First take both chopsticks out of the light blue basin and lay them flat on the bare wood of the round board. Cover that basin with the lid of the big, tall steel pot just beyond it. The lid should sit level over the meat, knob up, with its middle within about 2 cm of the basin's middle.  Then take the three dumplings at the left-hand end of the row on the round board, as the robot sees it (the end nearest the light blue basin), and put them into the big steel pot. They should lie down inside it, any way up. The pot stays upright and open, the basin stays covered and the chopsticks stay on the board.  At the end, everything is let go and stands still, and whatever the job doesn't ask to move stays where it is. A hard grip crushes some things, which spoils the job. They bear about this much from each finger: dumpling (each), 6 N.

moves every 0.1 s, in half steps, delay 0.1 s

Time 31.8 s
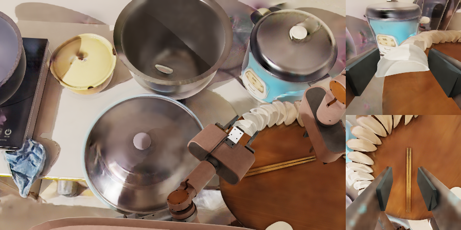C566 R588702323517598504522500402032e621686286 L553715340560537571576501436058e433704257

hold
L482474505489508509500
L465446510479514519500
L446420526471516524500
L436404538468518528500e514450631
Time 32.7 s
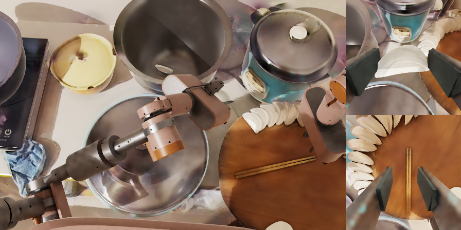C566 R588702323517598504522500402032e621686286 L533695355550574545568499427057e435688293

L437474618483484517500e485412603
L435476618485484517500
L437492618485486517500
L439512616483486517500e487408571
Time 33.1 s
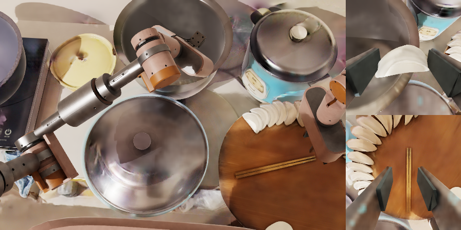C566 R588702323517598504522500402032e621686286 L521691376538583541574499433057e433673311

L452552597485490513500e480426557
L461582585489496511500
L476612556491500509500
L486624537494502506500
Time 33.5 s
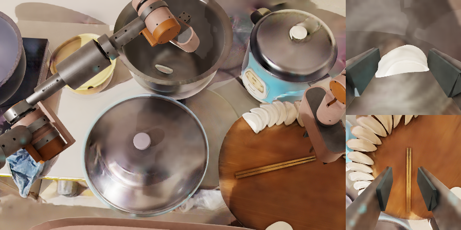C566 R588702323517598504522500402032e621686286 L511704398526591532578500438057e432659322

L494624524496506504500e502492504
L495620516496506502500e508488505
L497608508500508502500
L502598498502508498500
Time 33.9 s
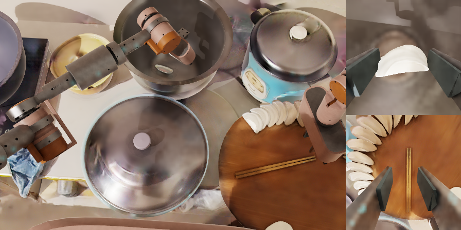C566 R588702323517598504522500402032e621686286 L510729403526592529575500434057e434658321

L507594490502510496500
L511592485504512496500
L509576487504510496500
L503560490504508498500
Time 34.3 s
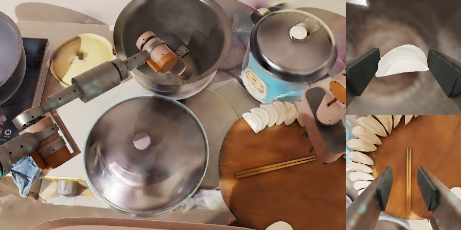C566 R588702323517598504522500402032e621686286 L512748401531590529569500428057e436661319

L500532494
L500510498e502492504
Le502490506
hold
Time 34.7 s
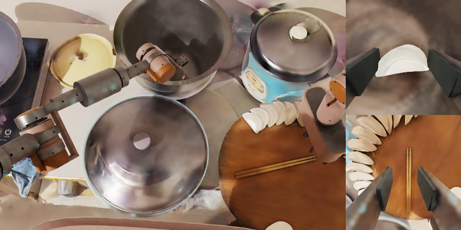C566 R588702323517598504522500402032e621686286 L512754400532590529567500426057e436661319

hold
hold
hold
L498498500500500500520
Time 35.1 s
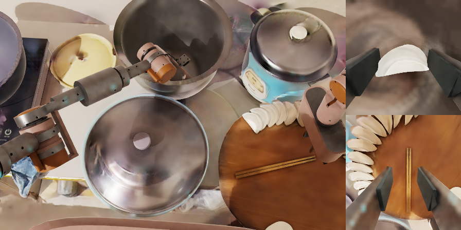C566 R588702323517598504522500402032e621686286 L513753400533590530567500426057e436661319

L500496500500500500520
L496468506498496502505
L491440509496492504500
L491404515494488504500e489488511
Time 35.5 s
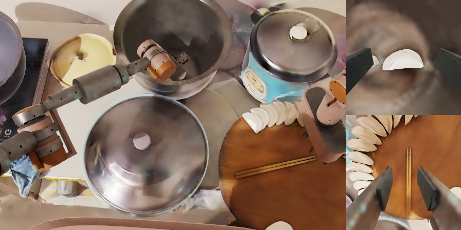C566 R588702323517598504522500402032e621686286 L512749400531591529569500428077e435660320

L489382517494484504500e495478512
L493374508498484502500
L500370496502490500500
L503370484504496498500
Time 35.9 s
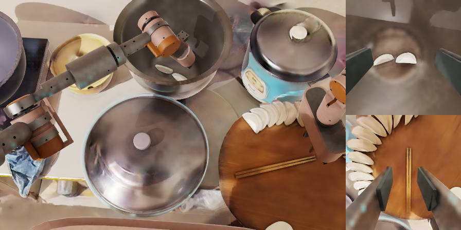C566 R588702323517598504522500402032e621686286 L511726402525592529577499436077e432656323

L505372478506498498500
L512380463508498495500
L521386453509502491500
L539414427511510487500
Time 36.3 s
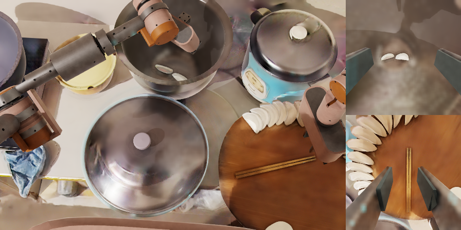C566 R588702323517598504522500402032e621686286 L512700396527590533578499438077e426654326

L556440408515516485500e491548479
L563478396515520483500e496568464
L569504391515522481500
L571518391515524483500
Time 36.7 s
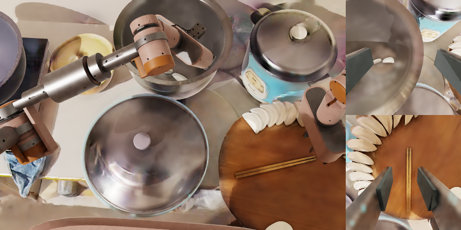C566 R588702323517598504522500402032e621686286 L523690378541583539571498430077e424663321

L569522391515524483500
L571532395517520481500e513590423
L574542401517518481500e520598403
L571560421515512479500
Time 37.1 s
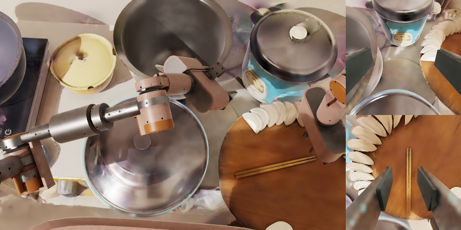C566 R588702323517598504522500402032e621686286 L538695357557571542559500419077e424679309

L568574441517506479500
L560584466517500479500e514578381
L553594481515496479500e526572368
L539586485507494484500
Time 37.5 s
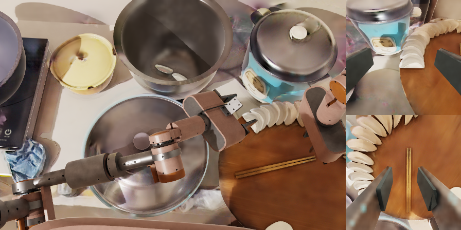C566 R588702323517598504522500402032e621686286 L552709348569554548556502417077e426694289

L529566490505496488500
L514534497504498494500e515514455
L504512498e511506477
hold
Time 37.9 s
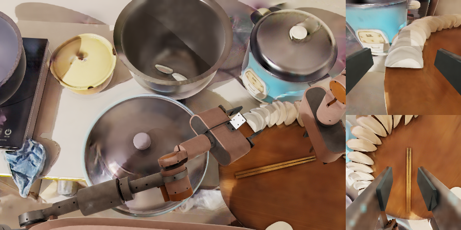C566 R588702323517598504522500402032e621686286 L557721346571548551558500419077e430700275

hold
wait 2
L512518505500502500500
L525536512500506500500
L521534511
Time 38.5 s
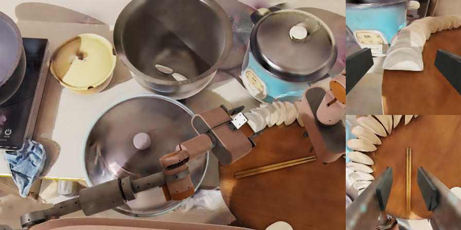C566 R588702323517598504522500402032e621686286 L559722347572547550557500418077e431700275

L513524509
L506512504
Le507502492
hold
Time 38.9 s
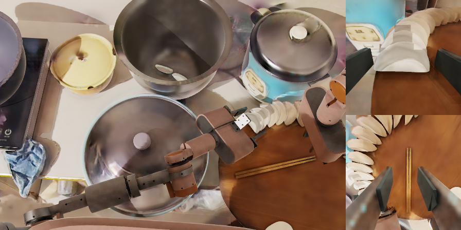C566 R588702323517598504522500402032e621686286 L562727348573547549556500417077e433699276

hold
hold
hold
L500500500500500500482
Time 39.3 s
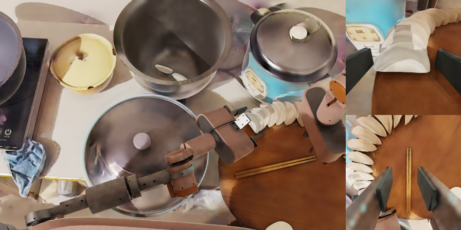C566 R588702323517598504522500402032e621686286 L562727348573547550556500417077e433699275

L500500500500500500482
L500500500500500500495
hold
hold
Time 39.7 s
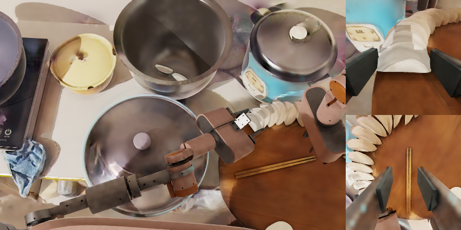C566 R588702323517598504522500402032e621686286 L562727348573547550556500417061e433699275

hold
L496482498
L492464495
L490448493498504504500
L489436491496508506500
L494460496498506504500
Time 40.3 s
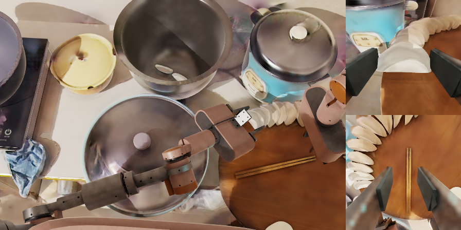C566 R588702323517598504522500402032e621686286 L560718347573549548555500416061e432698277

L500486500e504500498
Le505504488
hold
hold
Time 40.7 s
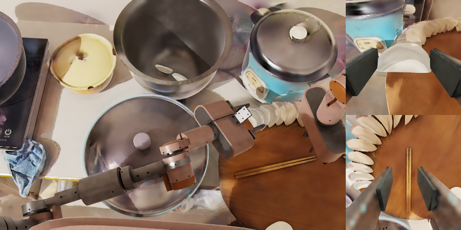C566 R588702323517598504522500402032e621686286 L559716347573551546553501415061e431697281

hold
L480472501494500506500
L462444502491502515500
L443418520487500521500
L426408533484498525500
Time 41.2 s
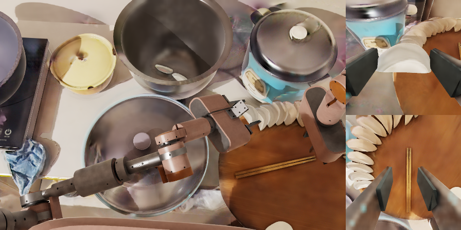C566 R588702323517598504522500402032e621686286 L554709347569559543553500415061e431694287

L420418559481490523500
L417436582481484521500
L420458595483480519500
L423470605485476517500e487424581
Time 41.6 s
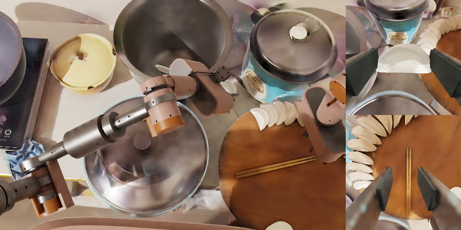C566 R588702323517598504522500402032e621686286 L537694360554575538559498420061e432682303

L423478607485474517500e479416584
L419478609487476519500
L421502607485476519500
L427522605485478517500e487422553
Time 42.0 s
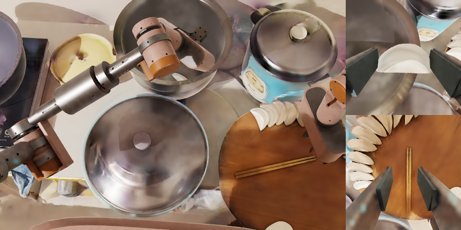C566 R588702323517598504522500402032e621686286 L521691382537585538573498432061e431667317

L440562588487482513500e481440541
L451588577491488511500
L463614554491492509500
L475624540492494507500
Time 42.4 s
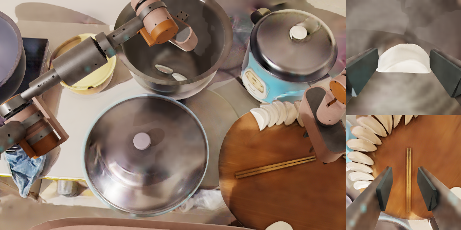C566 R588702323517598504522500402032e621686286 L509705400525591533580500441061e429657323

L482622525494498504500
L483620515494500504500e518496497
L482606499492500505500e514498497
L479596483492502507500
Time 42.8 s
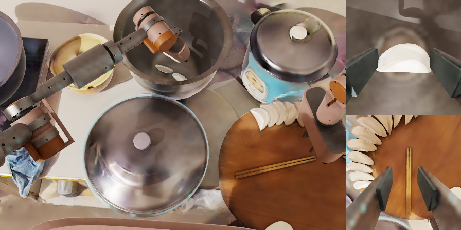C566 R588702323517598504522500402032e621686286 L505730405522593530581500442061e433658322

L482590475492504507500
L482590471492504507500
L484574473494502504500
L487560479494502502500
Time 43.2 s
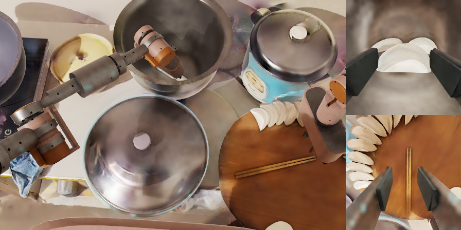C566 R588702323517598504522500402032e621686286 L501748400518595525580500440061e435659320

L493532488
L496508498
hold
hold
